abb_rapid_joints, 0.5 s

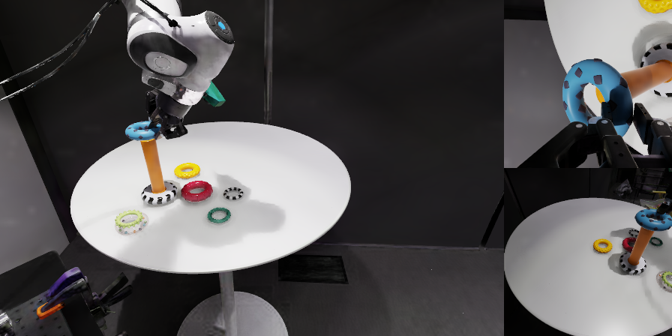R joints 19 4 -15 -126 49 113 148, 488 196 224, -14 67 -73, 13 -72 -68, 28. Camera 170 -488 518, 60 62 -50, 71 -70 -1
MoveAbsJ [19.4,3.6,-14.9,-126.5,48.7,113.1,147.6], vmax, fine, tool0;
g_MoveTo 27.9;

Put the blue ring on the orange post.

MoveAbsJ [19.2,13.3,-14.2,-127.1,55.4,118.8,137.6], vmax, fine, tool0;
g_MoveTo 0.0;
